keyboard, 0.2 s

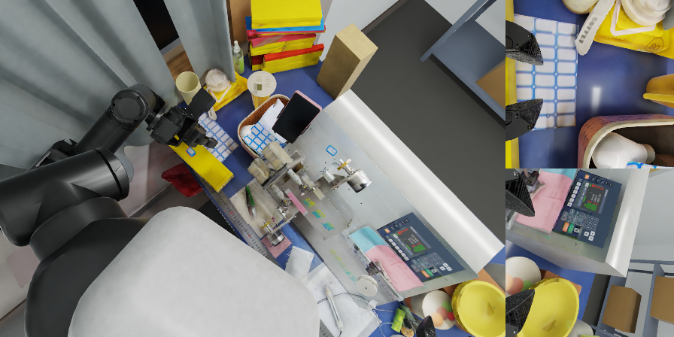R 462 636 -223, 37 58 72, 90 -2 -44, 92. L -153 799 308, 26 93 25, 70 0 -71, 46. Camera 857, 0 97 23, 100 0 0

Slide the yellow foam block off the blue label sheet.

L> d1 r1 x1
